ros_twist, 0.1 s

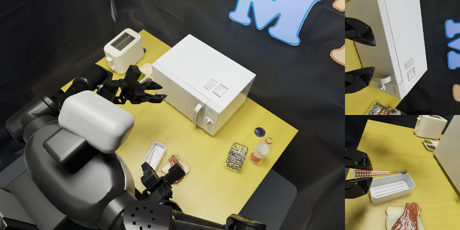R 205 -3 133, 36 65 -67, 6 -73 -68, 13. L 456 132 305, 80 -32 -50, -38 -93 0, 44. Camera 16 -332 1194, 37 34 -86, 67 -74 -1

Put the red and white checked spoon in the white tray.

right_twist: {linear: {x: -0.002, y: -0.002, z: -0.063}, angular: {x: 0.00, y: 0.00, z: 0.00}}
right_gripper: {position: 0.000}
left_twist: {linear: {x: 0.000, y: 0.000, z: 0.000}, angular: {x: 0.00, y: 0.00, z: 0.00}}
left_gripper: {position: 0.045}
